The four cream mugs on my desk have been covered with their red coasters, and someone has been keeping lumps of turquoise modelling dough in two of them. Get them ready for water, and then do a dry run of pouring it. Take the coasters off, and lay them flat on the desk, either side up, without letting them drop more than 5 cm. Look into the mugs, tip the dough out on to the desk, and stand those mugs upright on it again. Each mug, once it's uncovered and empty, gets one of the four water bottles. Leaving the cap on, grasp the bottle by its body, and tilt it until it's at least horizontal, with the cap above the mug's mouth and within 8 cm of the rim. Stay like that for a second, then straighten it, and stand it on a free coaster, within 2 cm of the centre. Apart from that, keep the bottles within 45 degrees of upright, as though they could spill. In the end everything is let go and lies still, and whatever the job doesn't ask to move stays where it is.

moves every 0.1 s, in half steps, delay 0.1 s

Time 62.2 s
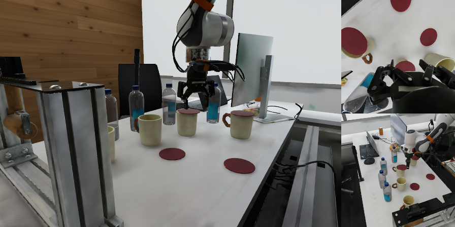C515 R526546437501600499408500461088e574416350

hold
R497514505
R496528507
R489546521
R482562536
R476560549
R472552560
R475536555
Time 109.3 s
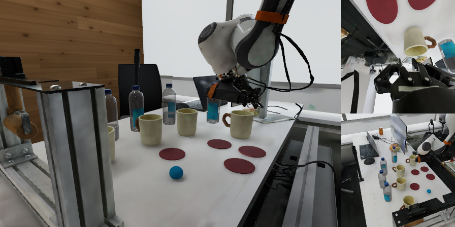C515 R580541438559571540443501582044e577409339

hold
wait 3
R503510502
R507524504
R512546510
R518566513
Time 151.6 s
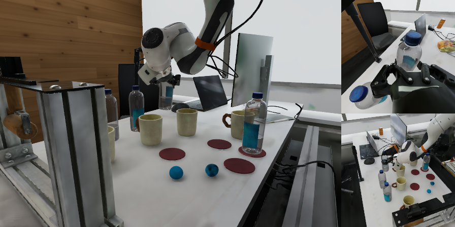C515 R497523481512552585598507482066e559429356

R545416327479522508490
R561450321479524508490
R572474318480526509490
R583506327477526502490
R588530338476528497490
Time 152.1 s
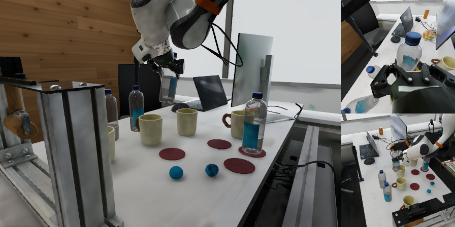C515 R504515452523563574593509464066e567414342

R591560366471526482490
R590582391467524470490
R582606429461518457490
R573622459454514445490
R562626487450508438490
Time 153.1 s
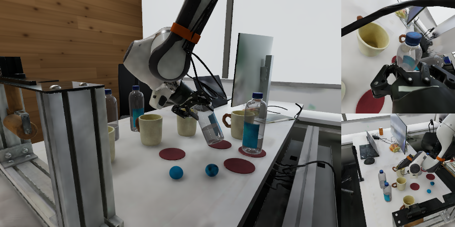C515 R536549429575558532567433467066e555426350

R502452534423470461490
R500434533421468464490
R502432534419470468490
R504438535418472469490
R502454534423476473490
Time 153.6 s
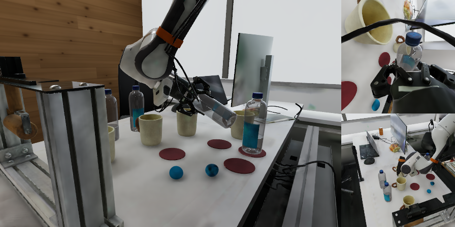C515 R538539432583550523550414509066e552432354

R502470534428478476490
R498484529445484482490
R496494526458490488490
R493498522474494493490
R491498518482496498490
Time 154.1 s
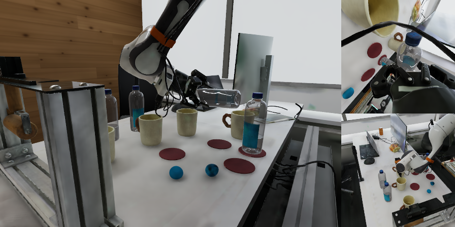C515 R540534435588545516534417544066e551436357

R492498516488498500490
R492496516492498502490
R493496515493500500490
R493496515494500501490
R496496514
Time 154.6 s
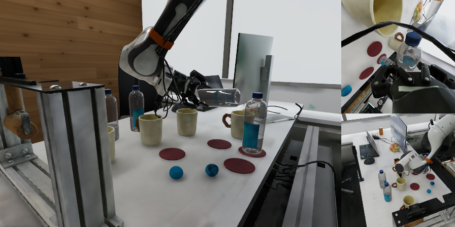C515 R540534436588544515533419548066e550437358

R497500512
R498500506
hold
hold
hold
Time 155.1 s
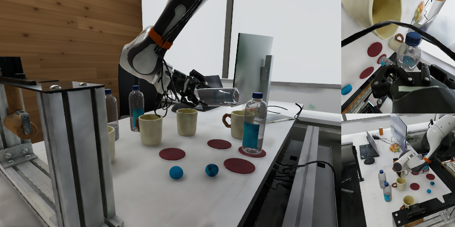C515 R539534437588546514534420549066e551439360

hold
R501496503
R501496503
R502496501
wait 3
R499504497510502504490
R497510493518506509490
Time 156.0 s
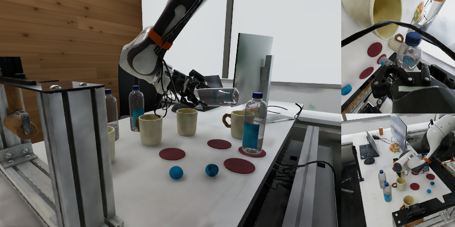C515 R539534438588545514533419549066e551439360

R493524489538514519490
R489540484556518528490
R488550478569524534490
R488552474576526536490
R489550476581530537490
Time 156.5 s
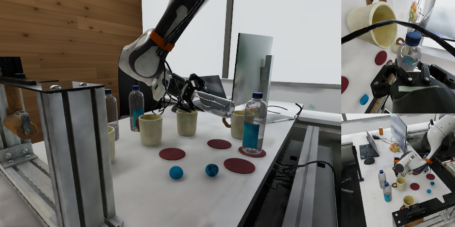C515 R537539437584550519546414521066e551438359

R489546479582532535490
R496536483585532534490
R501526487585530534490
R517504485585528537490
R528484482584524539490
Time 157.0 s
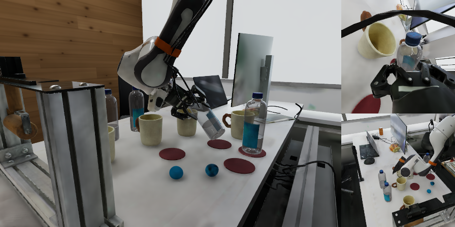C515 R533548436579553532562430463066e551434355

R547454475585522542490
R562432468584518543490
R573424459581514544490
R580426451577512544490
R576456446563508539490
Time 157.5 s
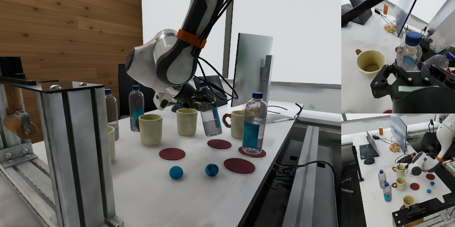C515 R540540435574547548565469431066e555425348

R570486445547506534490
R550528454529502525490
R533558466516502520490
R518568476508500514490
R509566486504500509490
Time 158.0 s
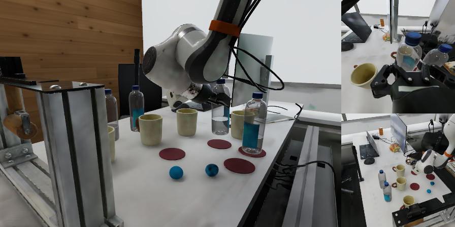C515 R549540429569544558566497425066e560417342

R505556492502500508490
R503544495502500508490
R499530497502502508490
R498520499501502506490
R497514501501500506490
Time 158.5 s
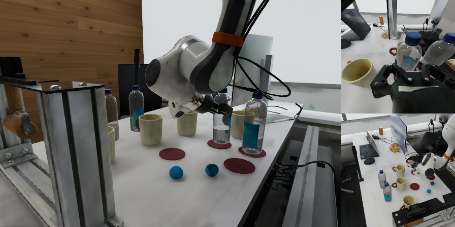C515 R550546428568544559566498425066e558419344

R497512501501500506490
R498512499501500506490
R498512499500502507490
R500512500501502506490
R501508498
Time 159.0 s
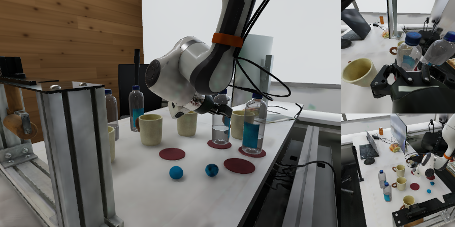C515 R550547428568545559566499425066e558420344

R501506498
R499502497
hold
hold
hold
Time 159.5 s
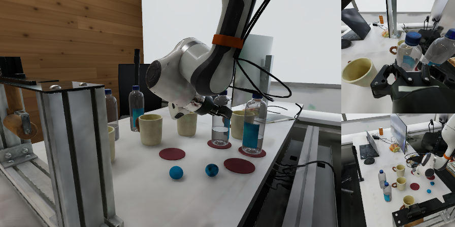C515 R550548428567545559566500425066e558420344

hold
R501500498500500500522
R501498498499500502522
R489492488500500500522
R478484479499500502514
R444464450500496500506
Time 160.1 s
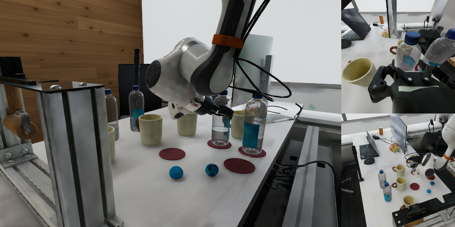C515 R549548428567545559566500425088e557419342

R417444426500492500500
R395436415500480500500
R388436415502470501500
R390446450501452498500
R395454483502440497500
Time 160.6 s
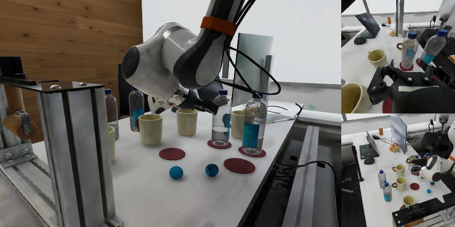C515 R527539417556545569576504435088e557416336

R386464535500424496500
R377476567498414496500
R372484587496408495500
R371492596497406493500
R369500602495406492500
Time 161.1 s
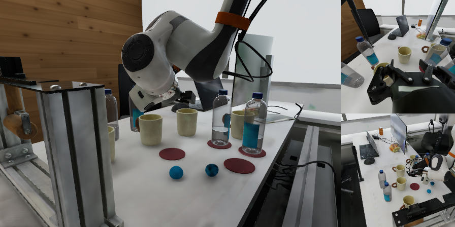C515 R501534428512543590599505484088e560415335

R364508608496408491500
R367520606496412491500
R371536603496418491500
R398544583495438492500
R423546562494456494500
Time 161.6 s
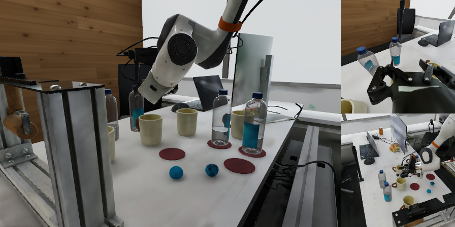C515 R480532446465542583592500539088e560419344

R447540535493474496500
R461532513494484498500
R475522503493492500500
R484516499494494501500
R491514499494496501500
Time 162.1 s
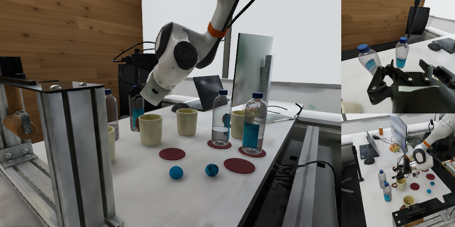C515 R474535450458544579588498548088e557424350

R493514500494496501500
R497512501
R499510502
R497506501
hold
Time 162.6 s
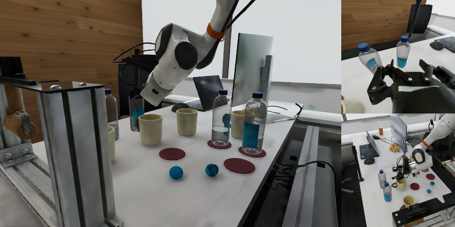C515 R473537451456545578587500549088e557425351

hold
hold
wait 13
R494506513
R487512528
R471526553
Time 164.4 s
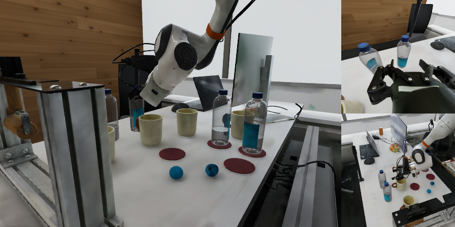C515 R473537451456545577587500549088e557426352

R458544575
R448558590
R443570599
R448566590
R453560579
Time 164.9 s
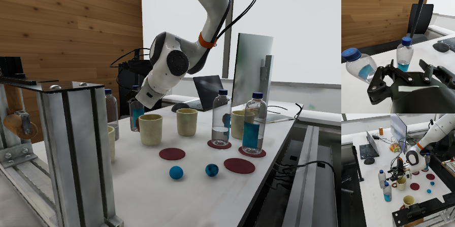C515 R466543463456545578587501549088e552436358

R466544554
R476528534
R484516521
R491510514
R495506511
